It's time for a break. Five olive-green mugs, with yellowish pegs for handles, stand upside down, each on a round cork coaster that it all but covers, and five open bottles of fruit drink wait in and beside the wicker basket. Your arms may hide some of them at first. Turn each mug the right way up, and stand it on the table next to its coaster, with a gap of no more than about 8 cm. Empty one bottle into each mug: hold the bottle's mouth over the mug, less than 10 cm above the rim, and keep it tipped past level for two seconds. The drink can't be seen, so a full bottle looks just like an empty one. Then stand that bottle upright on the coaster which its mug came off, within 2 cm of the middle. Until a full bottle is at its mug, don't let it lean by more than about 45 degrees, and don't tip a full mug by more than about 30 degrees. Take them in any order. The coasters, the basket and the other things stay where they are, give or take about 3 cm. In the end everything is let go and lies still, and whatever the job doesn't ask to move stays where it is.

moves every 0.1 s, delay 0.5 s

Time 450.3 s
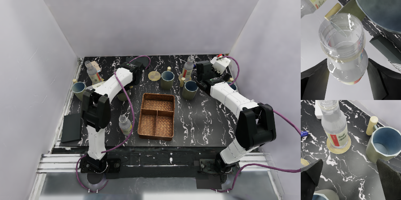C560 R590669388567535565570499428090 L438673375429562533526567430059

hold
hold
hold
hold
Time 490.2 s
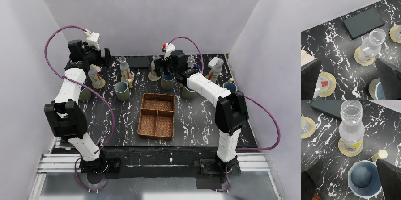C560 R514664407456540581588500548090 L435652411536537585592498461090

R500512501
R500512501
R500512501
R500512501
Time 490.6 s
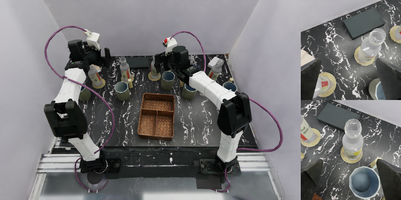C560 R514657407455535582588500548090 L435652411536537585592498461090

R500511501
R500511501
R500511501
R500508500
R500505500
R500502499
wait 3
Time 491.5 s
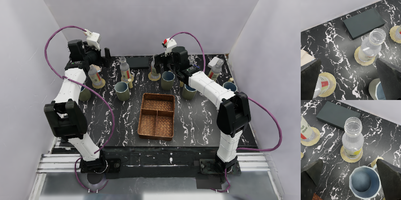C560 R514659407455536582588500548090 L435652411536537585592498461090

hold
hold
hold
hold
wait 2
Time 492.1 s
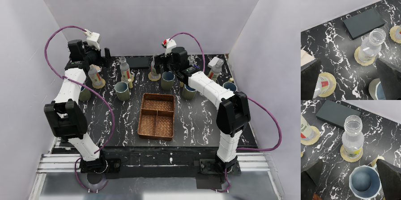C560 R514660407455537581588500548090 L435652411536537585592498461090

hold
hold
hold
hold
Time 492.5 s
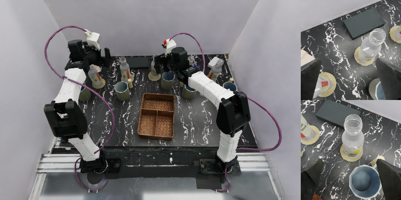C560 R514660407455537581588500548090 L435652411536537585592498461090

hold
hold
hold
hold
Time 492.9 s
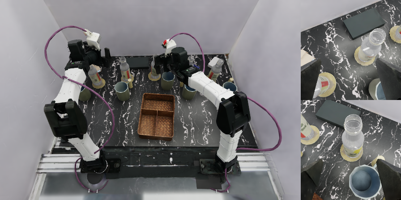C560 R514660407455537581588500548090 L435652411536537585592498461090

hold
hold
hold
hold
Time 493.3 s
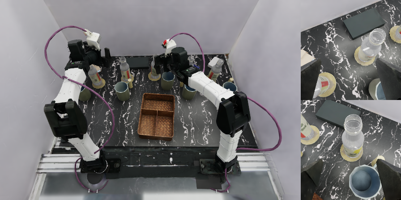C560 R514660407455537581588500548090 L435652411536537585592498461090

done
